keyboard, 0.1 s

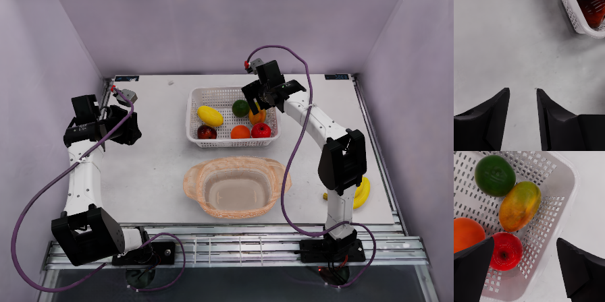R 115 787 662, -17 72 68, 88 -20 43, 75. L -314 744 508, 31 65 69, 91 -1 -41, 35. Camera 959, -2 86 50, 100 2 0

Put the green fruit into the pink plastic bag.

R> a12 w11 q2 z7 L> x1
